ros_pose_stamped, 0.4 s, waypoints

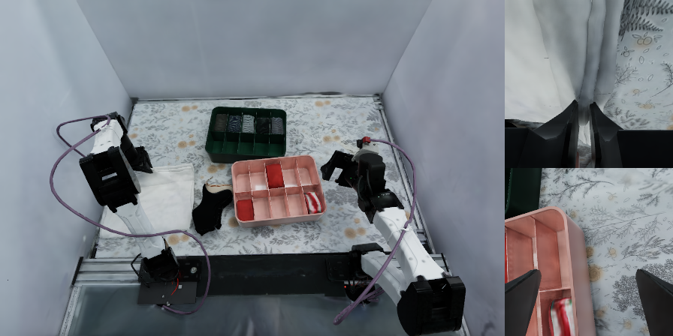R 291 -248 145, 85 15 -51, -4 -94 -34, 88. L 347 419 69, -9 -1 -100, 99 12 -9, 9. Camera -178 21 951, 51 1 -86, -1 -100 -2
right_pose: {position: {x: 0.2909, y: -0.2484, z: 0.1452}, orientation: {x: -0.862, y: 0.101, z: -0.475, w: 0.144}}
right_gripper: {position: 0.0881}
left_pose: {position: {x: 0.3470, y: 0.4190, z: 0.0693}, orientation: {x: -0.664, y: -0.747, z: 0.033, w: 0.030}}
left_gripper: {position: 0.0095}

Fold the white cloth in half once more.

right_pose: {position: {x: 0.2910, y: -0.2484, z: 0.1453}, orientation: {x: -0.862, y: 0.101, z: -0.475, w: 0.144}}
left_pose: {position: {x: 0.3470, y: 0.4170, z: 0.0733}, orientation: {x: -0.670, y: -0.742, z: 0.028, w: 0.020}}
left_gripper: {position: 0.0000}
